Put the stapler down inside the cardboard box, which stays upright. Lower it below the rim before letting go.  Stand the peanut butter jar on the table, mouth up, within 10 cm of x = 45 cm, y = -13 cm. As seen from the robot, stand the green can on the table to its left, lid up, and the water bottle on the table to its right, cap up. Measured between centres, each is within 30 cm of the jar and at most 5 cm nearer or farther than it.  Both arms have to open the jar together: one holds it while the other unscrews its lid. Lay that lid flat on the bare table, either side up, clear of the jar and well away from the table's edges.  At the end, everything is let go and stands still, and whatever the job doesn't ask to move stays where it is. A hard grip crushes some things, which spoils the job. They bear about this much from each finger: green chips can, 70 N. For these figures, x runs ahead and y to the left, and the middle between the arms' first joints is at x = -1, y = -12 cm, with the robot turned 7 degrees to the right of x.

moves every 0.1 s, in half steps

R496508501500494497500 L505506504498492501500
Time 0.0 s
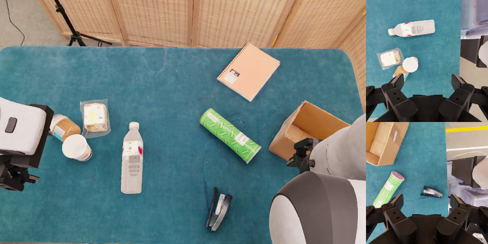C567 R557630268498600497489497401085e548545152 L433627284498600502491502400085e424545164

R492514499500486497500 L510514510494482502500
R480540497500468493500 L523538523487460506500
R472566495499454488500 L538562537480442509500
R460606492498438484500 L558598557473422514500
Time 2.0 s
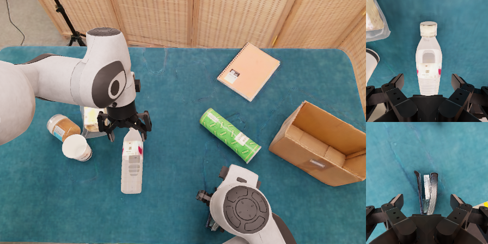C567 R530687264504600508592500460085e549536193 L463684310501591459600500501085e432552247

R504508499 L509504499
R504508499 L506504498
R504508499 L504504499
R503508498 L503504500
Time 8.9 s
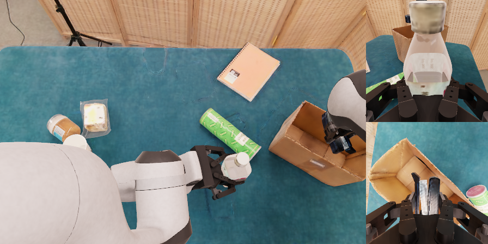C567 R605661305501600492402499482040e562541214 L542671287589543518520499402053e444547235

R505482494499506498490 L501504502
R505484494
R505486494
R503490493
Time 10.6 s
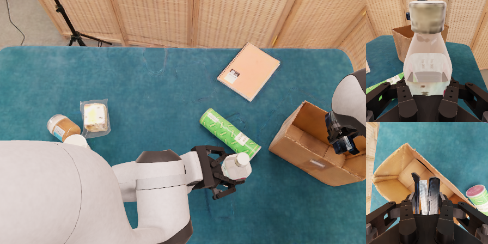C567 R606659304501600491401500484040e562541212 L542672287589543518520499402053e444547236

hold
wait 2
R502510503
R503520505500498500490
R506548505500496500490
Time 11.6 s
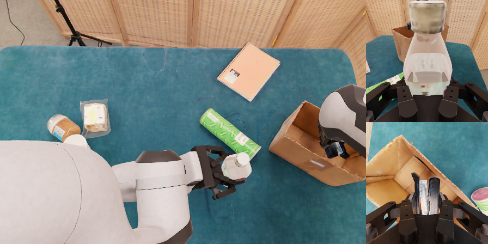C567 R605671304502600493401501483040e564543217 L542672287589543518520499402053e444547236

R511648512 L498510501
R514644512 L498522501
R514636512 L500534500
R514616512 L500542500
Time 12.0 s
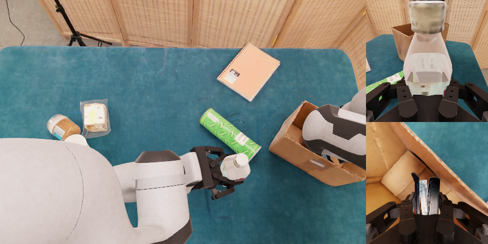C567 R605690304501600493402500482039e569549228 L542674287588543518520500402053e445548237

R512598514 L503544500
R513570515 L507536503
R514550517 L510524503
R512532514497500500514 L512508499501500494527
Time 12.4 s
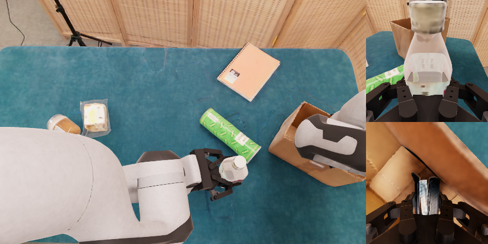C567 R605699303501600492402499482040e572553233 L542678287588544518520500402053e445550241

R510522508497500500514 L507500493500500497527
R510518508497500500519 L506500491500500497532
R510518508497500500515 L504500492500502497526
R510518508 L503500493500502497515
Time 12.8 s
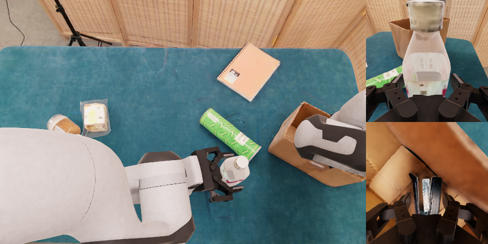C567 R605699303501600492402499482058e572554233 L542678287588544518520500402083e446550241

R510518508
R510518508
R507516507
R505514507
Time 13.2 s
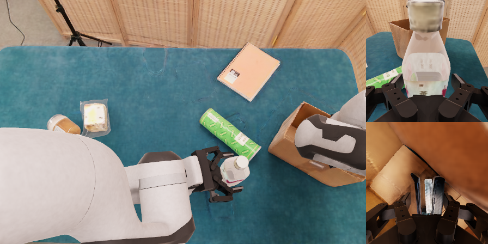C567 R606701304501600492402499483058e572554234 L542678287588543518520500402085e446550241

R502508506
hold
L498502497
R500494497 L498500497
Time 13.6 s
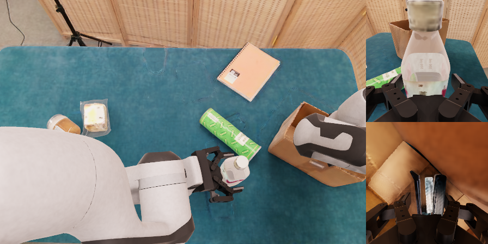C567 R606702305501600491402499482058e573556236 L543678286589542518520500402085e446550241

R499488496 L490496497
R499482496 L484492494
R499464496 L465482493
R498444497 L449472490
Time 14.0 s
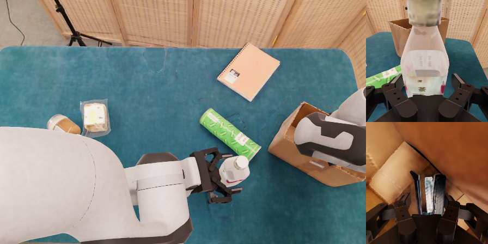C567 R607701305501600491402499482058e572555235 L541679286589542518520499402085e445550241

R497412495 L430462488502508506500
R495384493 L418452487500514510500
R493358490 L417450497499524520500
R492344489 L424454507498532526500
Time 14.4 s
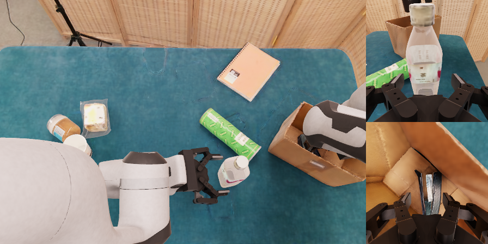C567 R608688306501599490401500483058e570550229 L532676284588546509509501400085e442546236

R490340485 L440468525503540535500
R487344485 L451482542504544541500
R487364485 L470492565509546545500
R485382486 L486498588512546545500
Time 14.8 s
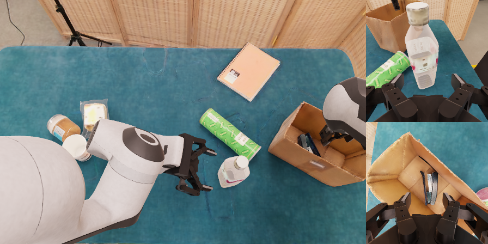C567 R608666306503599490401501483058e564543218 L525674286577563487481503402085e440545232

R484414487 L507506607518544546500
R485440489 L525514622521542547500
R483468490 L551524628526538550500
R484484492502498506500 L571526631531538551500
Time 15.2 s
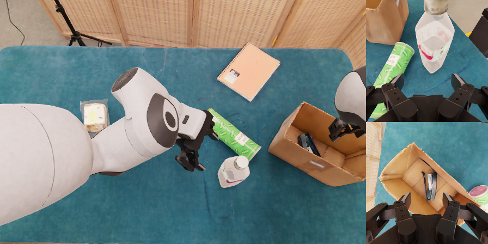C567 R608657305503599490401502483058e562541213 L524676299553581476454503411085e444548238

R484492492502498506500 L590526625539534558500
R484494492502498506500 L605524617544532562500
R484494492503498505500 L603518601545524561500
R484494492503498505500 L599512585542520556500
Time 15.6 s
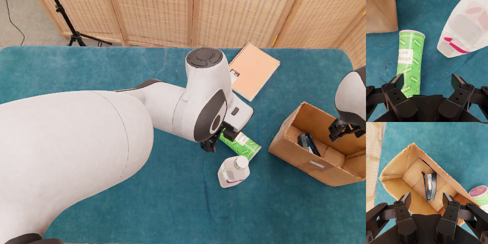C567 R608657305503599490402501483058e562541213 L535681311518597486436501423085e456557244

R484494492 L574504567534512545500
R486494490 L554498560527506532500
R489496491 L534490552520498518500
R493498490 L519484545515494507500
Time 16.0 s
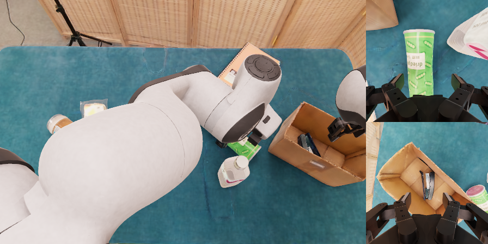C567 R607656305501600491402500482058e562541212 L542685315500600496430497428085e467563244

R495500493 L514480537510494500500
R498502497 L515476531509494499500
L518474526509494499500
R502502503 L520474525508494497500
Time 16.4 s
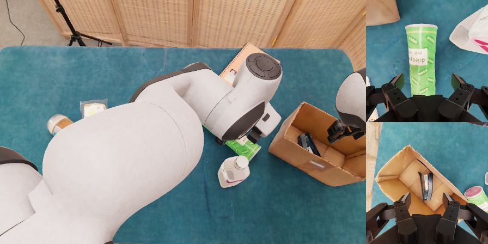C567 R606656304501600491402499482058e561540211 L541684317499600498431498428085e467564245

R503502505 L518478519506494498500
R503502505 L515486511
R502502506 L508494501
R501502504 L505502497
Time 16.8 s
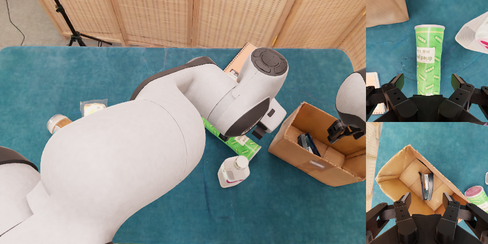C567 R606656304501600492402500482058e561540211 L543681319500600500432500426085e467564245

R501502504 L500504497
L499504498
hold
hold
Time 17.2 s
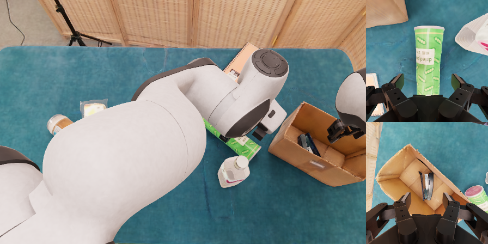C567 R606656304501600492402500482058e561540211 L544682319499600500433500426085e468564245

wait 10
L499512498
L499522498
L498550497
L498576497500502500500
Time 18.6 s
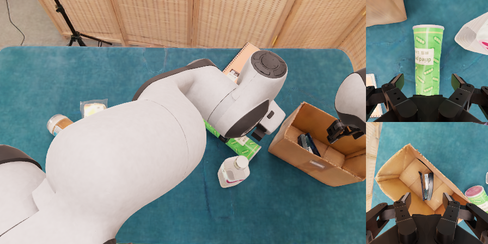C567 R606656304501600492402500482058e561540211 L543684319499600499432499426085e468565246

L502592499
L503598500
L504586502
L505572504
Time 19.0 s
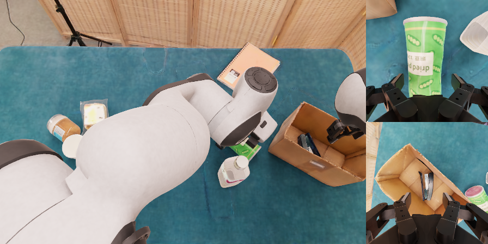C567 R606656304501600492402500482058e561540211 L542698318498600498432497427085e471571249

L506548508
L507530510
L508514511505500497460
L507506510505500497460
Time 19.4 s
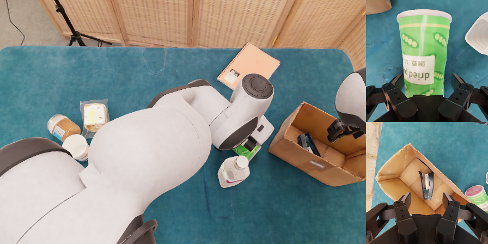C567 R606656304501600492402500482058e561540211 L543702318498600499432498427076e472573250

L507502510505500497460
L505504507503500498460
L503506505503500498460
L503504505503500498460
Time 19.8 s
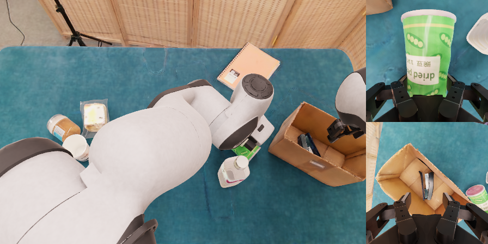C567 R606656304501600492402500482058e561540211 L543703318499600499432498427057e472574250

L503502505503500498460
L501502504502500499460
hold
hold
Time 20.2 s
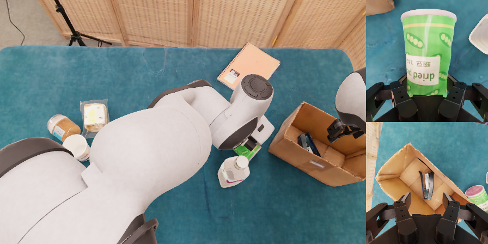C567 R606656304501600492402500482058e561540211 L543703318499600500432499427057e472574251

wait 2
L498492501
L498484501
L496466501495496493490
L491448501492494489490
L473426504480484472490
L456410499471478459490
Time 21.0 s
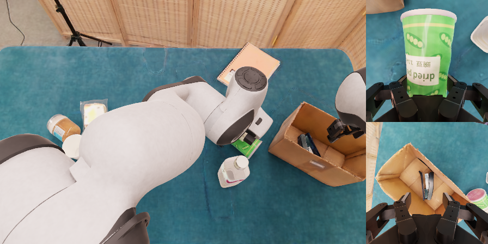C567 R606656304501600492402500482058e561540211 L543699321506600497436501423057e468572252

L415404494462470446490
L381404488459466438490
L351410473461462437490
L335416457463460440490
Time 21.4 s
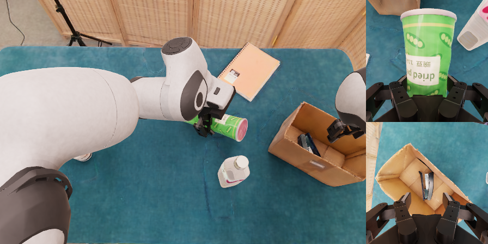C567 R606656304501600492402500482058e561540211 L527687325539590482454502411057e449563255

L329426435468460447490
L332432418470462450490
L339438400475464454490
L343440393479464456490
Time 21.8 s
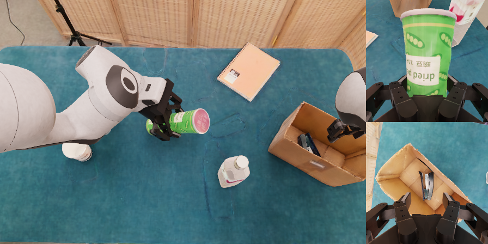C567 R606656304501600492402500482058e561540211 L501680319564574480475496403057e430553249

L346446386483464458490
L349450384487462460490
L352454384492460461490
L352456387495460462490
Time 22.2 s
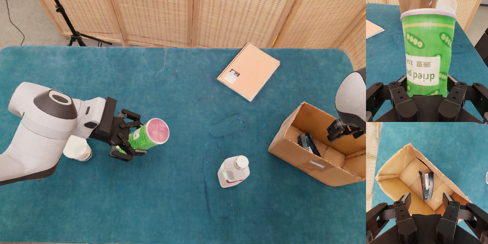C567 R606656304501600492402500482058e561540211 L476676305580559489493490401057e421546238

L352458391502458462490
L355458399507456461490
L353458413514452458490
L354458424519448455490
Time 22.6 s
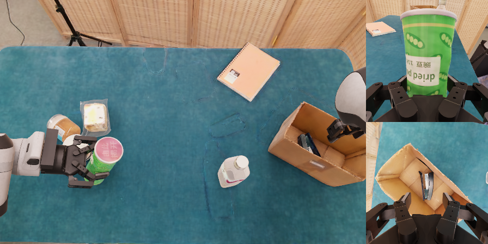C567 R606656304501600492402500482058e561540211 L451674290589545506512489401057e414543229

L355462448526444450490
L358468465534444447490
L381480484536448447490
L401496499538454449490
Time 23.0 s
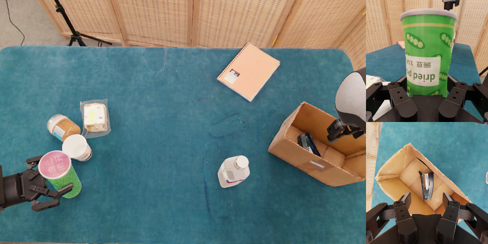C567 R606656304501600492402500482058e561540211 L428670283591522536538495407057e401546227

L435506509532466458490
L459510522527476466490
L480504527521486478490
L489494530517490486490
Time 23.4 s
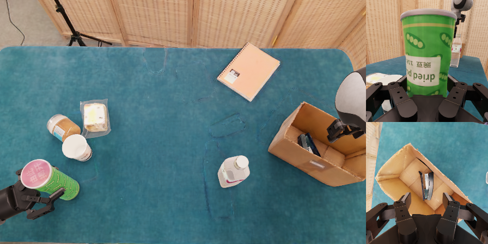C567 R606656304501600492402500482058e561540211 L422674282589506546546496411057e387554232

L492484527514492492490
L494478526514492495490
L495476523514492495490
L498476521514490495490
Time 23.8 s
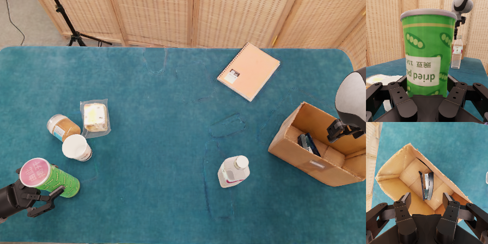C567 R606656304501600492402500482058e561540211 L421673283588503547547497412057e386556234

L499482516510492498490
L499490508506496498490
L500496503
hold
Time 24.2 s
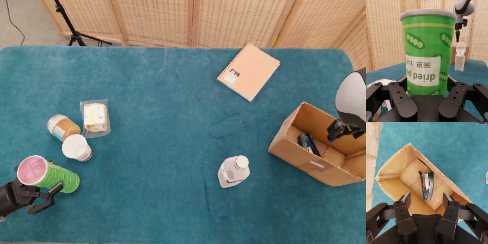C567 R606656304501600492402500482058e561540211 L421671285587500549549500413057e386556234

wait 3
L502506499
L502512499498500501490
L502526499498500504490
L502538499
L500546500
L500552500
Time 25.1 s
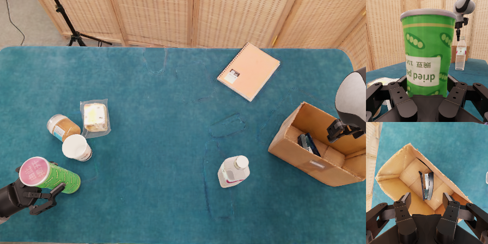C567 R606656304501600492402500482058e561540211 L421674285587501550550500413057e385557235

L498546501
L500540503
L502526499496502505523
L503514493496502505523
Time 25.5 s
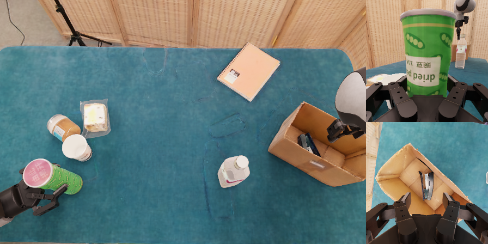C567 R606656304501600492402500482058e561540211 L421677285587500550550500413060e382560237

L504508492496502505528
L504508492496502505522
L504508492496502505511
L504508492496502505500
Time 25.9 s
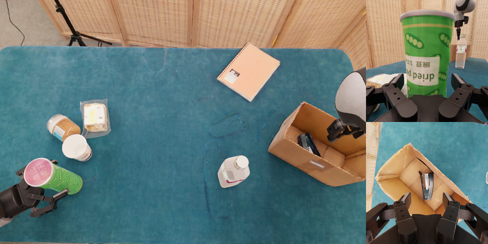C567 R606656304501600492402500482058e561540211 L421677285587500550550500413084e382560237

L504508492496502505500
L504508492496502505500
L505506494
L504502495
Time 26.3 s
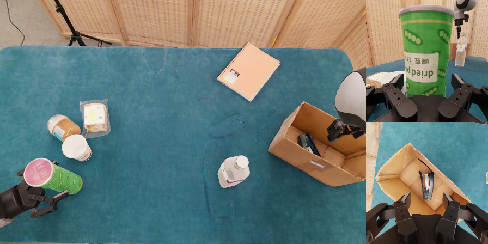C567 R606656304501600492402500482058e561540211 L421678284587502550550500413084e382560237

L505500497
L503498498
L495492496
L487490492
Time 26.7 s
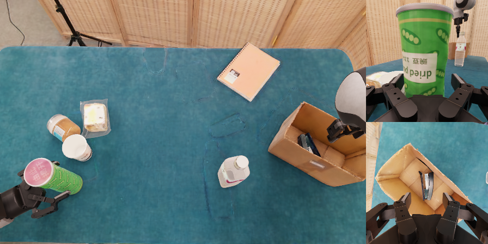C567 R606656304501600492402500482058e561540211 L422678284587503549549500413084e383559237

L467482481
L453474472
L435464463487498495500
L419454462476494490500
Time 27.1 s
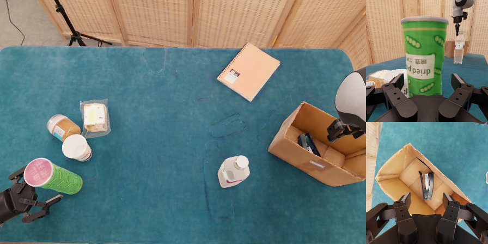C567 R606656304501600492402500482058e561540211 L416677281587506549549499413084e384557234

L409452471452490485500
L405454479433486481500
L411464502410484480500
L415476518396484481500
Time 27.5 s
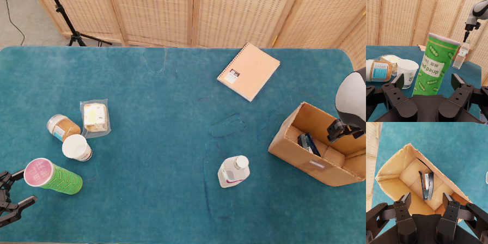C567 R606656304501600492402500482058e561540211 L403672279583516553555466424084e389550227

L428492543386484487500
L438504561379486492500
L456514580380488499500
L470522592379488505500
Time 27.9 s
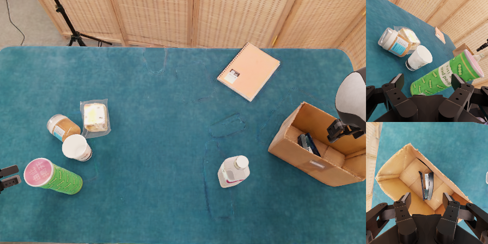C567 R606656304501600492402500482058e561540211 L394672287580543543559428462084e399545224

L488528601383486514500
L503534605386484522500
L518536609393478529500
L528536610399472537500
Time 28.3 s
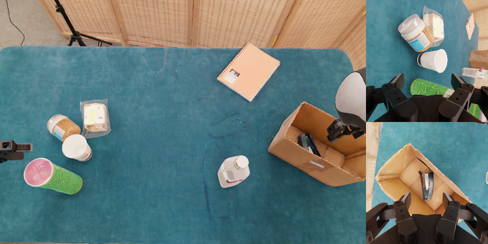C567 R606656304501600492402500482058e561540211 L396675302570569517569428511084e407544228

L533536606408464543500
L531538600415460546500
L517538573439468535500
L512542570445460536500
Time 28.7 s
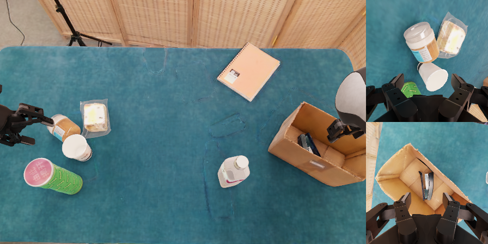C567 R606656304501600492402500482058e561540211 L404676314552586498576455546084e414545234

L506546567444452542500
L501546563443446545500
L503542564448444544500
L498540553458454534500
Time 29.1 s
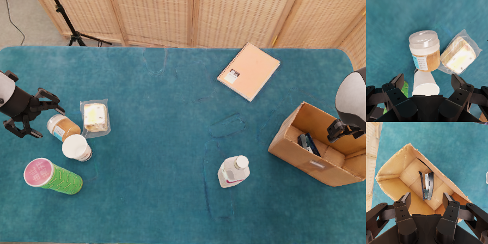C567 R606656304501600492402500482058e561540211 L408678322535593487567485573084e417547240

L488540538468464527500
L479536522477478516500
L475530510484486509500
L477524506489492505500
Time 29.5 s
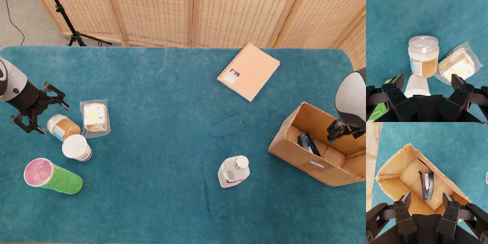C567 R606656304501600492402500482058e561540211 L408681325529594484559496581084e419550244

L481520504491496504500
L483518504491496504500
L486518505490498502500
L489516505491498501500
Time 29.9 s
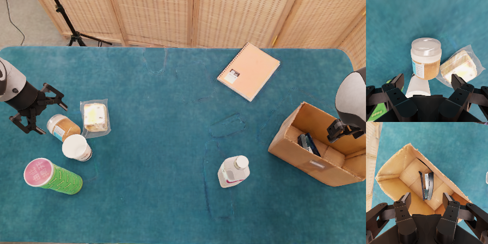C567 R606656304501600492402500482058e561540211 L406682325528594482558498582084e419550245

L492514506493500500500
L495510503
hold
hold
